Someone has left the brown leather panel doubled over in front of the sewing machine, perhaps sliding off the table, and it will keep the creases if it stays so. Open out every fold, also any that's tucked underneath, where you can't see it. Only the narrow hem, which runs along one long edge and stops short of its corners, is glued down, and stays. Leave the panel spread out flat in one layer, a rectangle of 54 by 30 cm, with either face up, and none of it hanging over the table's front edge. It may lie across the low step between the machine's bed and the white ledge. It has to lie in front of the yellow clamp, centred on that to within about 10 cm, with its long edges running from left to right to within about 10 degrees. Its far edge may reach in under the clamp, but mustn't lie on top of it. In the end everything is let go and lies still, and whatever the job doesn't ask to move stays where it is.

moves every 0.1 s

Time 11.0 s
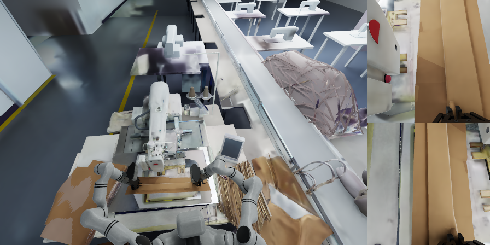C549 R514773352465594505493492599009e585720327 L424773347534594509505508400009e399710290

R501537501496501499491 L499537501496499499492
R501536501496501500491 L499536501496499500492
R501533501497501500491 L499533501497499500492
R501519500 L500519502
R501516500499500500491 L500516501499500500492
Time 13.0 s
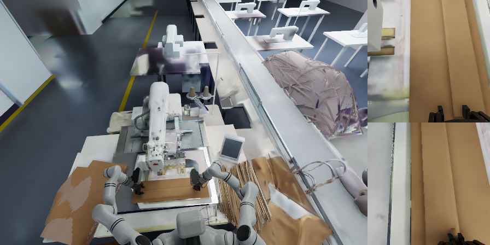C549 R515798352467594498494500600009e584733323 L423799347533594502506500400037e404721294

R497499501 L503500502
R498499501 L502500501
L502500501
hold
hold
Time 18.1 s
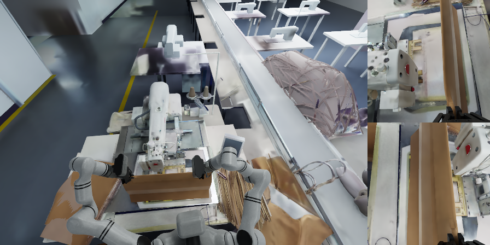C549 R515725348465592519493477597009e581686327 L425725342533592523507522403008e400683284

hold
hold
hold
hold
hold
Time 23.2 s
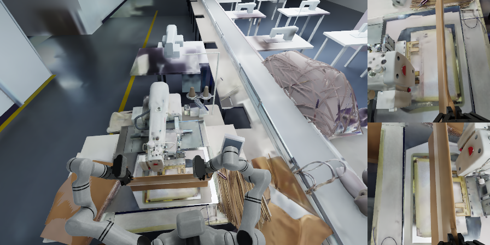C549 R515723343465592515493481598009e581684326 L426722336533592521508519402008e400680282

R505497469495499500492e513487491 L504498465494500500493e496487474
R504497468495500500492 L503498465494499500493
R502499479496499500492 L502500476496499500493
R503500478496498500492 L502501476496500500493
R504502470495499499492e511491492 L503502469494500500493e501487473
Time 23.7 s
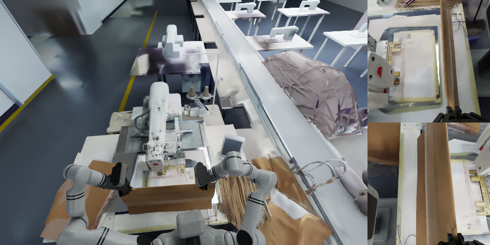C549 R517722328465594506492491599009e585680324 L428722321533594512508510401008e398676271

R503502478496499499492e511490491 L502502474495500500493e503485474
R503501479496500500492 L502501476497498500493
R505503471495500500492 L503503469495498500493
R503503477496499500492 L502504474495499500493
R503505478496500500492 L501506474494499500493
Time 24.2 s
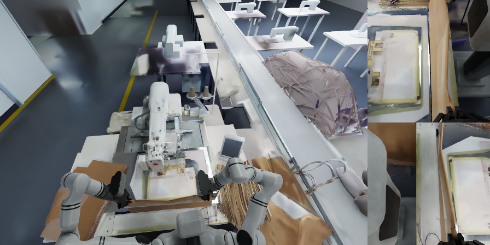C549 R519724315466594498491499600009e589678321 L430723308534594505508502400008e399671259

R504507471495500499492 L503508468494498500493e511484472
R504505480496499499492 L501507476495498500493e510487478
R504505483497499500492e507499496 L500510474493497500493e500502487
R505508477496500500492e509500496 L501510471493498500493
R504508480496500499492 L500511474494499500493
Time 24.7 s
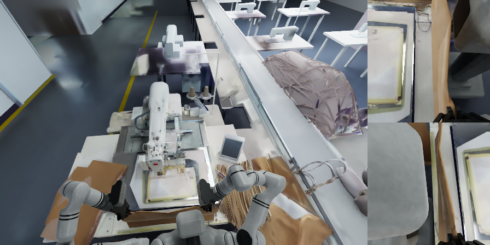C549 R521727303466594491490506599009e592678320 L431726295534594498509494401008e400671251

R502507486497500499492 L500510482496499500493
R501505493 L499507491
R501504499 L499505497e503497495
R500505508501500500492 L498505507501500500493e506491496
R499507514502500501492 L497507513502499501493
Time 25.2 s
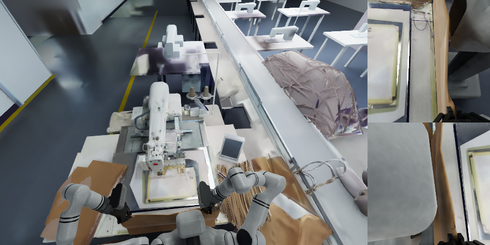C549 R521729302466594490490507599009e592680320 L431729294535594497510493401008e399672250

R498512523504501501492 L496511523504499501493
R497515529505501500492 L496515529505500501493
R497520530504500500492 L496518530505500501493
R497522527504500500492 L497519528505500502493
R498521523503501500492 L498517525505500502493
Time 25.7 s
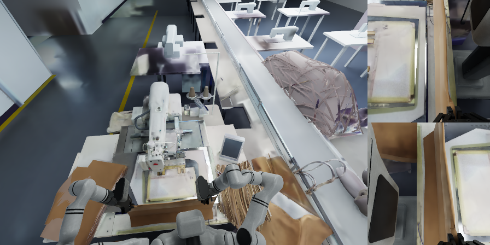C549 R519738317466594498490498599009e593686323 L429738307534594504511501401008e402667252

R499512512 L499509515503501501493
R500511509501501500492 L500507512503501501493
R500513511502500500492 L500510513503501500493e494508505
R500513511 L500512511
R500511509501500500492 L500509510502501500493
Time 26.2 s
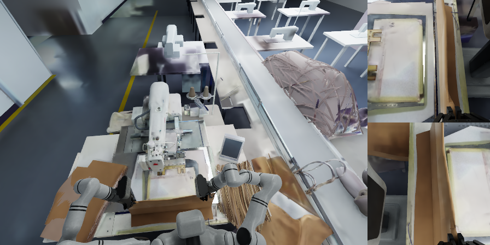C549 R519743322465594501490495599009e594690323 L429743313533594507510504401008e400670255

R500509507 L500507509
R500508505 L500507506501500500493
R500507504501500500492 L501505505
R500506504 L500505504501500500493
R500506504 L500505505
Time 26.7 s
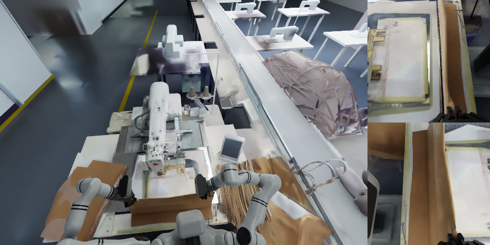C549 R518746325465594503490493599009e595693324 L429746316533594510510507401008e399672256

R500506504 L500506504
R501505503 L500504504
R501503501 L500501502
hold
hold
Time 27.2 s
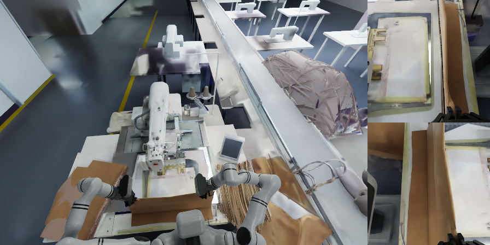C549 R518747326465594503490493599009e595694324 L429748317533594510510507401008e397674258

hold
R499509513503500500492 L499508513503500500493
R498517526505501500492 L498515526505500501493
R498518527504501500492 L499517528505500500493
R498519526504501500492 L499517529506501500493
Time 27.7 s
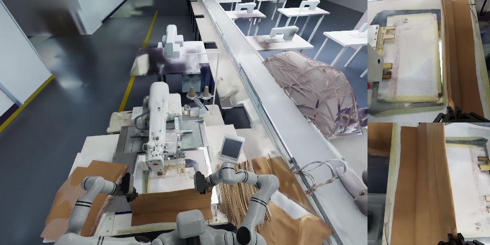C549 R517753336465593510490486599009e595698325 L428753327532593516510513401008e395679262

R498521527505501500492 L498519530506500500493
R498520525504500500492 L499518528505500500493
R498520525504500500492 L499520527505500500493
R498523526504500501492 L498522528505500500493
R499522523503500501492 L499521525504501500493
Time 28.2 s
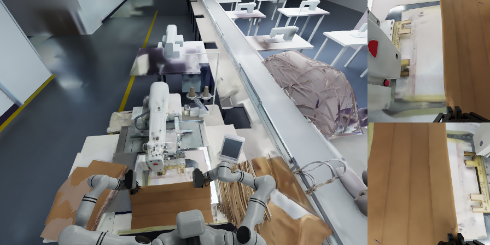C549 R516763349464592517490478597009e595705325 L426763340532592524510521403008e393688268

R499523522503501500492 L499522525504501500493
R498525524504501500492 L499525526505500501493
R498525522504500500492e497523499 L499524523504500501493
R499526521503500500492e497524498 L499524522504500500493e499527512
R498527521503501501492 L498527523504500500493e500529512
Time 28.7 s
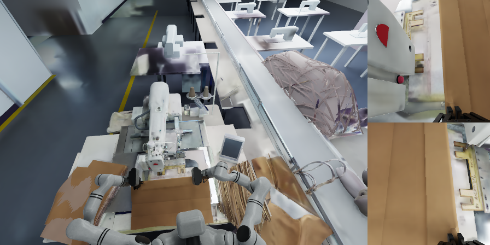C549 R515775361463590524490471595009e594715325 L425774352531590531510529405008e392698274

R499526519503501500492 L499527521503500500493
R499527518 L500527520503500500493
R499528519502500500492 L499527521503500500493
R499526517502500500492 L499526518502500500493
R500516510 L500515512
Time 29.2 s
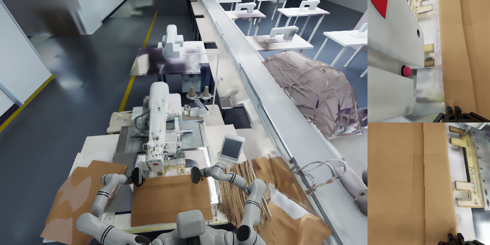C549 R514788371463588528490466594009e592723324 L424788362531589535510534406008e394709280

R500514507 L500513508
R500515507 L499514508
R500515505 L500515507
R500512505 L500512506
R500510504 L500509505
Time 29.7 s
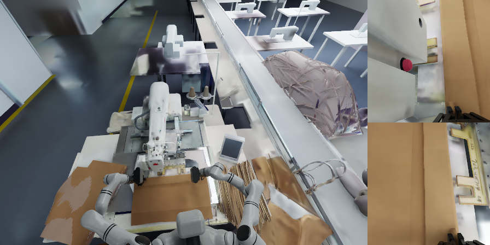C549 R514795375463588529491466594009e590727323 L424794366531588535510534406008e396714284

R500507503 L500507504
R500506502 L500507503
R500507503 L500507503
R500507503 L500506503
R500506502 L500506503
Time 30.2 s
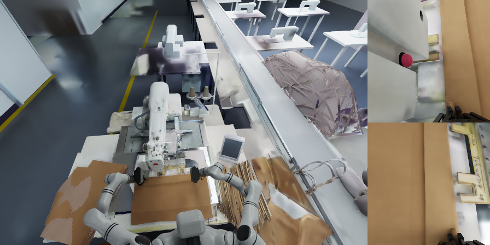C549 R514798377463588529491466594009e589728323 L424798368531588535510534406008e397716286

R500504501 L500504502
R500502500 L501502501
hold
hold
hold
R500501500501500500514 L501500501501500500516
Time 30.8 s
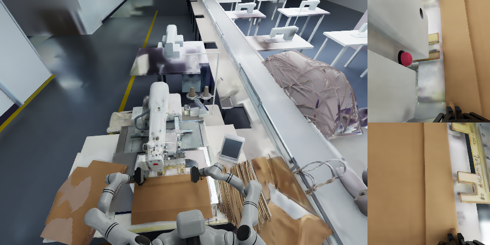C549 R514799377463588529491466593010e589729323 L424798368531588536510534407009e398716286

R500501500501500500514 L501500500501500500516
R500500499500500501511 L500500499500500500512
hold
hold
hold
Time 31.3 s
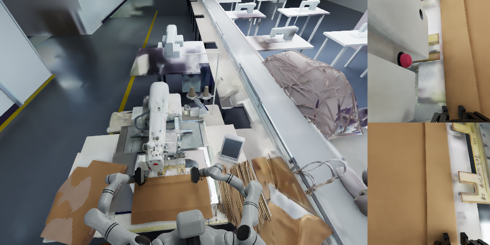C549 R514799377463588529491465593022e590728323 L424798368531588536510535407022e397716285

hold
R508480496500500500509 L494481493500500500509
R515461490500500500509 L487462487500500500509
R519454489501500499505 L481454484501500501505
R521456487 L481455481
R513474493 L488475487
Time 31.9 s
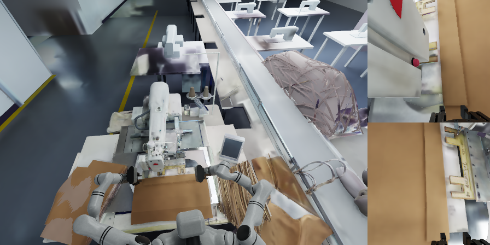C549 R521781371463588529491465593031e597720322 L418780362531588537509536407030e393706279

R505493499 L494493495
L499501497
hold
hold
hold
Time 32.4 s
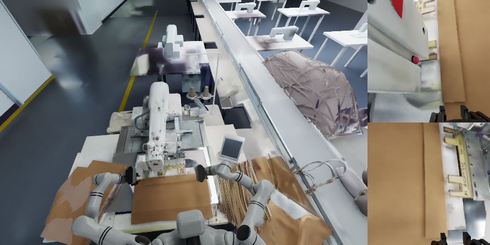C549 R521780371463588529491465593031e598719322 L418779361530588536509535407030e393705278

hold
hold
hold
hold
hold
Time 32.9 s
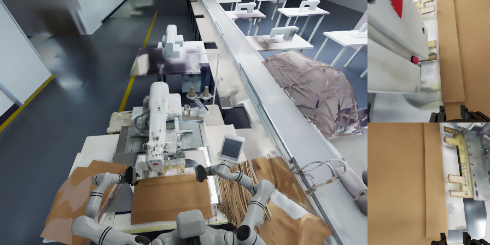C549 R521780371463588529491465593031e598719322 L418779361530588536509535407030e393705278

hold
hold
hold
hold
hold
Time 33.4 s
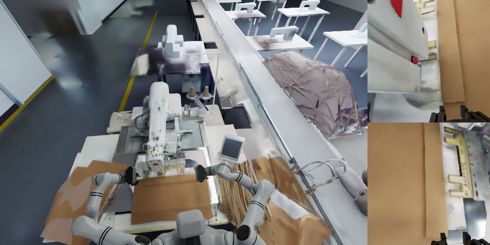C549 R521780371463588529491465593031e598719322 L418779361530588536509535407030e393705278

done
